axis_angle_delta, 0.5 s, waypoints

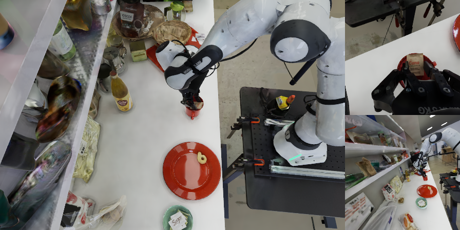R 422 -168 79, -48 20 -85, 38 92 0, 42. Camera 496 369 1008, 3 -45 -89, -100 -8 0

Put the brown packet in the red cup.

position: 0.5 -0.3 -0.5; rotation: 0.00 0.91 0.41 0.4; gripper: 2.9
